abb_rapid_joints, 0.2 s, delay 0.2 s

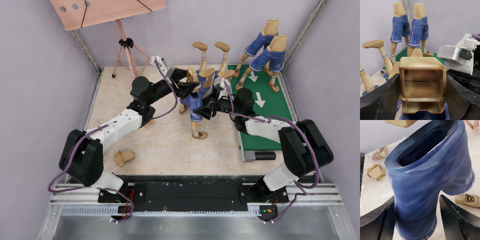R joints 21 92 43 49 -52 15, 329 -31 199, 29 96 1, 92 -28 -27, 58. L joints -29 89 59 46 33 -9, 363 -7 340, 43 -87 24, -90 -44 -1, 57. Camera -117 19 860, 50 3 -87, 0 -100 -4
T_ROB_R: MoveAbsJ [21.4,92.4,42.9,49.1,-51.9,15.2], vmax, fine, tool0;
T_ROB_R: g_MoveTo 58.5;
T_ROB_L: MoveAbsJ [-29.3,88.8,59.5,46.5,33.3,-8.6], vmax, fine, tool0;
T_ROB_L: g_MoveTo 57.1;

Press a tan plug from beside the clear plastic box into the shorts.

T_ROB_R: g_MoveTo 17.8;
T_ROB_L: MoveAbsJ [-29.7,90.6,54.6,58.0,33.3,-11.2], vmax, fine, tool0;
T_ROB_L: g_MoveTo 16.6;
